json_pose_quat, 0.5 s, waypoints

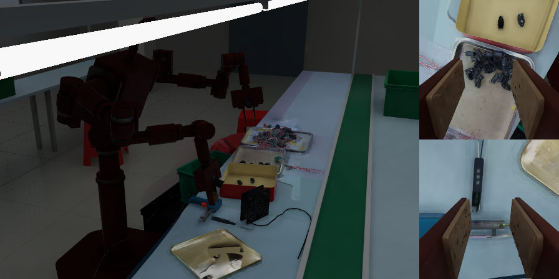R 544 -314 90, 23 -4 -97, -4 -100 3, 27. L 550 176 265, 23 -23 -94, -91 -38 -14, 33. Camera 1024 -1678 861, -32 88 -34, 94 34 0
{"right": {"position": [0.544, -0.314, 0.090], "rotation": [0.019, 0.993, -0.016, 0.114], "gripper": 0.027}, "left": {"position": [0.550, 0.176, 0.265], "rotation": [0.028, 0.815, -0.555, 0.164], "gripper": 0.033}}

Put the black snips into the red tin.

{"right": {"position": [0.545, -0.293, 0.095], "rotation": [0.009, 0.990, -0.072, 0.120]}, "left": {"rotation": [0.030, 0.818, -0.551, 0.160]}}
